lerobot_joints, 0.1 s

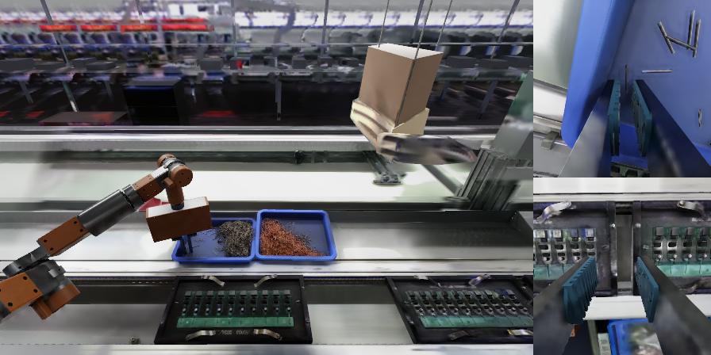R joints 134 -47 -58 -91 21 137 -34, 394 -682 111, 26 0 -96, 0 -100 0, 33. L joints -146 -83 144 -74 -47 106 -70, 588 236 26, 0 1 -100, 34 -94 -1, 9. Torso joints 65. Base. Camera 53 2 607, 85 -1 -53, -1 -100 0
{"right_j1.pos": 134.0, "right_j2.pos": -47.2, "right_j3.pos": -58.1, "right_j4.pos": -90.6, "right_j5.pos": 21.5, "right_j6.pos": 136.7, "right_j7.pos": -33.8, "right_grip.pos": 38, "left_j1.pos": -146.2, "left_j2.pos": -82.8, "left_j3.pos": 143.8, "left_j4.pos": -74.0, "left_j5.pos": -47.2, "left_j6.pos": 105.7, "left_j7.pos": -69.7, "left_grip.pos": 10, "t1.pos": 65.1, "forward.pos": 0.0, "left.pos": 0.0, "turn_left.pos": 0.0}

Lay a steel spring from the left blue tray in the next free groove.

{"right_j1.pos": 134.0, "right_j2.pos": -47.2, "right_j3.pos": -58.1, "right_j4.pos": -90.6, "right_j5.pos": 21.5, "right_j6.pos": 136.7, "right_j7.pos": -33.8, "right_grip.pos": 38, "left_j1.pos": -146.1, "left_j2.pos": -82.8, "left_j3.pos": 143.8, "left_j4.pos": -74.0, "left_j5.pos": -47.1, "left_j6.pos": 105.5, "left_j7.pos": -69.7, "left_grip.pos": 9, "t1.pos": 65.1, "forward.pos": -0.1, "left.pos": 0.2, "turn_left.pos": 0.0}
